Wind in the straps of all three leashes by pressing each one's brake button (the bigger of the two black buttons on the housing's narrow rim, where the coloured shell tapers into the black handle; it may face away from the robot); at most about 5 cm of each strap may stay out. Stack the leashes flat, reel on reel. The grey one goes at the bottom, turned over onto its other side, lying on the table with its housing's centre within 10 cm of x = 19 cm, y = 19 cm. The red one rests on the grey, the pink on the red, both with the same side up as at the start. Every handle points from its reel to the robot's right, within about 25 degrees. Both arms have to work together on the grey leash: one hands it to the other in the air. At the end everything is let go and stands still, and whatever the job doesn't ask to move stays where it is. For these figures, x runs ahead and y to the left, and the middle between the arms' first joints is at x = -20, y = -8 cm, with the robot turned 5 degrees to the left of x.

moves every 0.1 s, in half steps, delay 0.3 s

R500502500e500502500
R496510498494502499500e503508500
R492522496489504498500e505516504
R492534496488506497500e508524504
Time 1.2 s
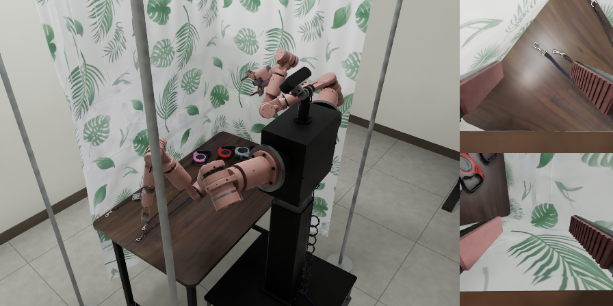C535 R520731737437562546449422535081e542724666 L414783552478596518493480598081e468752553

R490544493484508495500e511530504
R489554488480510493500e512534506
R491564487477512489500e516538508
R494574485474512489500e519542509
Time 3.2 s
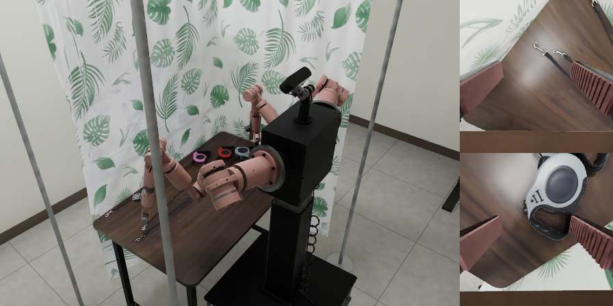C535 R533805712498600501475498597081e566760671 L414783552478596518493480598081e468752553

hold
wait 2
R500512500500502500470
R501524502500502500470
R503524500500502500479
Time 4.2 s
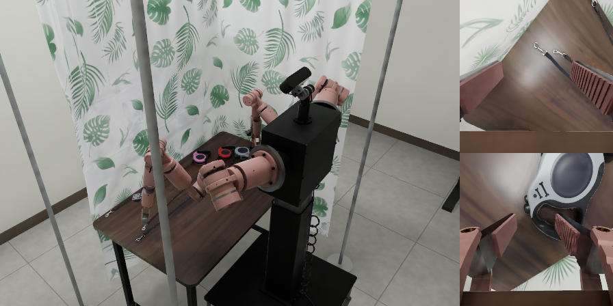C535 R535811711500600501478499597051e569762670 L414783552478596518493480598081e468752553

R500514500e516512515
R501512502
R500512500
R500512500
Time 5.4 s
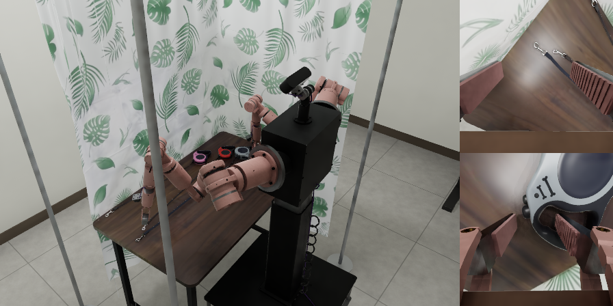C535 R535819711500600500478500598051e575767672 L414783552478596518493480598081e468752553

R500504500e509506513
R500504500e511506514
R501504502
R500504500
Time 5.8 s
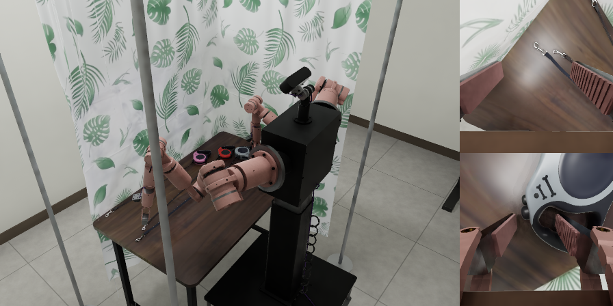C535 R535820711500600500478500598051e575767672 L414783552478596518493480598081e468752553

R500504500
R500506500
R500506500
R500504500e509504513
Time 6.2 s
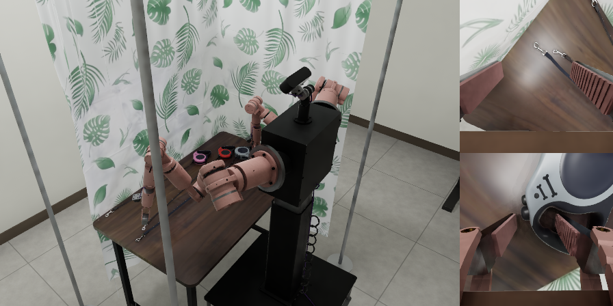C535 R535821711500600500478500598051e577768674 L414783552478596518493480598081e468752553

R500504500e509504513
hold
hold
hold
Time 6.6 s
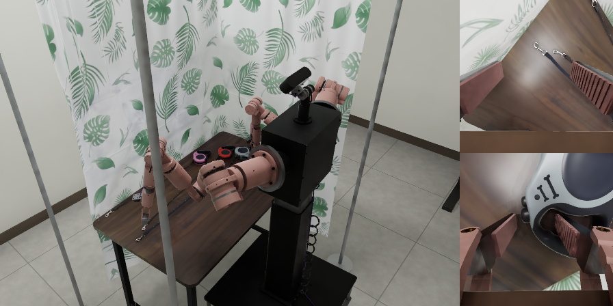C535 R535822711500600500478500598051e578769675 L414783552478596518493480598081e468752553

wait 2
R500500500500502500460
R500500500500502500460
R500500500500500500461
R500500500500500500469
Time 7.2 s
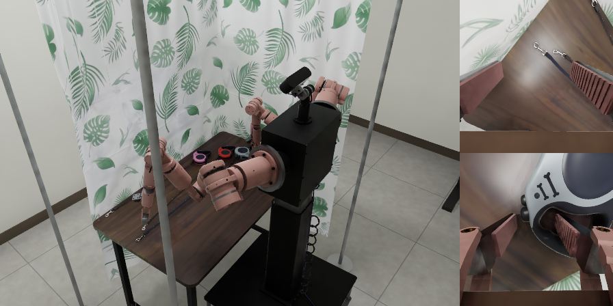C535 R535822711500600500478500598045e578769675 L414783552478596518493480598081e468752553

R500500500500500500469
R500500500500500500469
R499488498
R500476500
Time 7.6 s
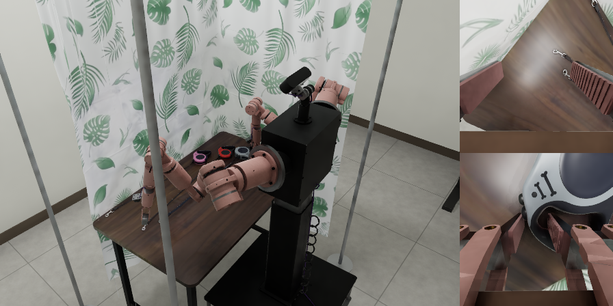C535 R535822711500600500479500598032e578769675 L414783552478596518493480598081e468752553

R498472501
R498472501
R497472500
R497472500
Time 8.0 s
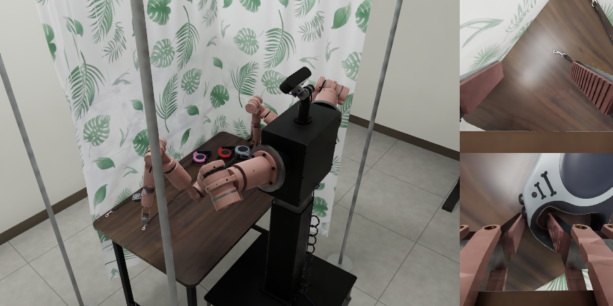C535 R535819711500600500479500598032e577768676 L414783552478596518493480598081e468752553

R498476501
R500476500
R500474500
R498472501
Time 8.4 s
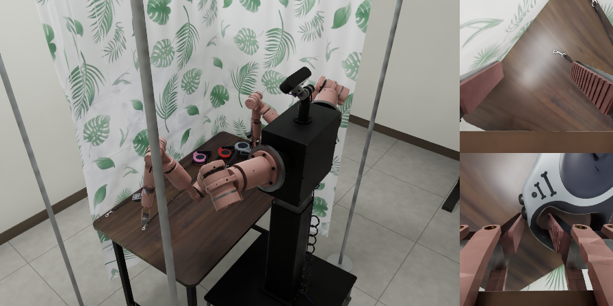C535 R535813711500600500479500598032e574766677 L414783552478596518493480598081e468752553

R498472501
R498474501
R498474501
R498476501
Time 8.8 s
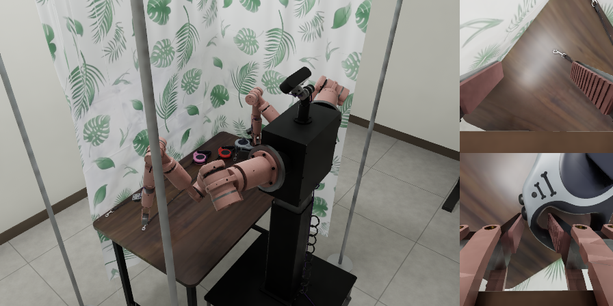C535 R535807711500600500479500598032e571764678 L414783552478596518493480598081e468752553

R498488501
hold
hold
hold
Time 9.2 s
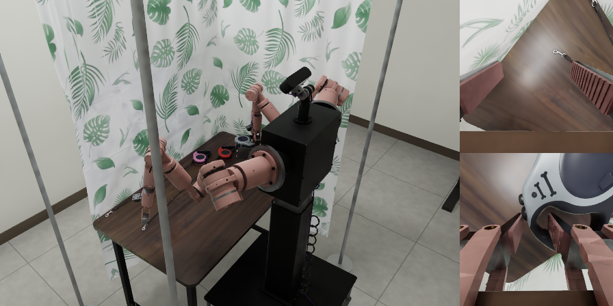C535 R535802711500600500478500598032e569762679 L414783552478596518493480598081e468752553

hold
hold
hold
hold
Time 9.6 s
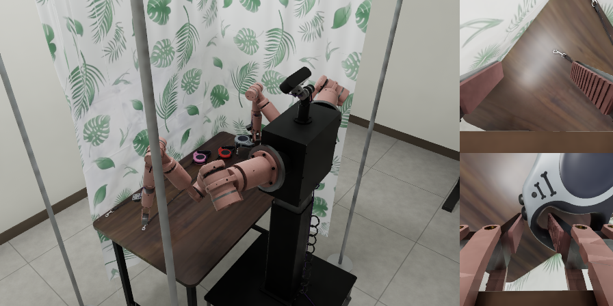C535 R535802711500600500478500598032e569762679 L414783552478596518493480598081e468752553

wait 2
R498500497497502500490e497498500
R490502490492504503490e493494498
R481504481486506505490e491492494
R473506470480508507490e485488493
R462504458473510510490e483484490
R452500446465510513490e479480488
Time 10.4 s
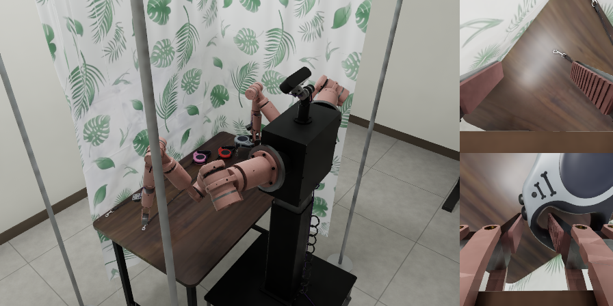C535 R534802710499600496480504598032e568761679 L414783552478596518493480598081e468752553

R443494433460512517490e477478485
R432486421457514519490e476476481
R425474411451514521490e473472477
R419458403447514522490e473468477
